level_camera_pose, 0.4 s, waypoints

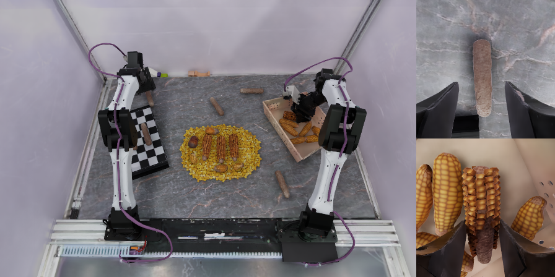R 356 931 627, -45 88 15, 31 0 95, 38. L -323 898 772, -13 80 58, 94 -8 33, 51. Camera 959, -3 87 49, 100 4 0
R589733407455588515531500595038 L419725443487580558594492533051

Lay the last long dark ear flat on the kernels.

R588713406459588525539493592019 L419725443487580559594491532051
